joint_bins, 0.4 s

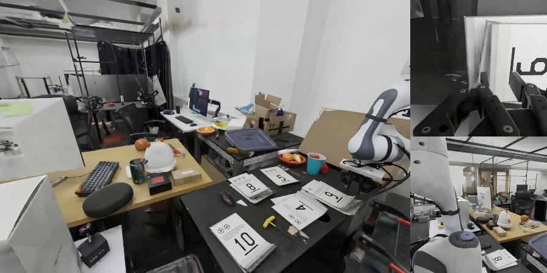R joints -53 44 0 -134 -1 179 43, 279 -361 82, 0 0 -100, 99 -11 0, 35. Camera 241 588 615, 72 -60 -36, -64 -77 0

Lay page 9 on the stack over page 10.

128 140 128 136 128 132 128 102
